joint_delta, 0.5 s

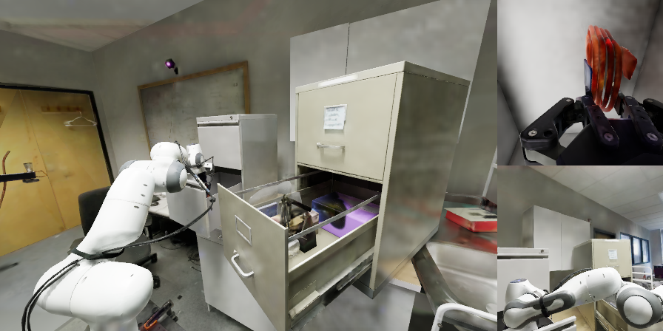R joints 24 41 9 -67 -12 118 40, 698 382 185, 20 3 -98, 8 100 5, 32. Camera -86 -492 638, 81 53 -24, 54 -84 -5

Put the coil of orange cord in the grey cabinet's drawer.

R500498500496500502500528
